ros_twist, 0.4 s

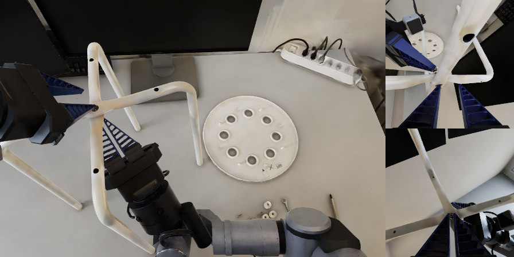R 393 172 405, 67 41 62, -53 85 1, 9. L 411 191 456, 48 -40 -78, 80 57 19, 33. Camera 151 28 838, 46 -3 -89, -7 -100 0

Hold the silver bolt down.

right_twist: {linear: {x: 0.004, y: 0.000, z: 0.011}, angular: {x: 0.00, y: 0.00, z: 0.00}}
right_gripper: {position: 0.000}
left_twist: {linear: {x: 0.001, y: 0.000, z: 0.001}, angular: {x: 0.00, y: 0.00, z: 0.00}}
left_gripper: {position: 0.034}
